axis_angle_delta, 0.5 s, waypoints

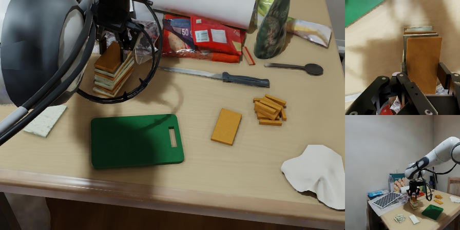R 755 -62 95, 0 0 -100, 32 95 0, 47. Camera 22 -199 743, 66 -1 -75, 7 -99 8

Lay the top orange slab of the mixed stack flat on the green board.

position: 0.2 -0.1 3.3; rotation: 0.89 -0.45 0.01 0.3; gripper: 3.3
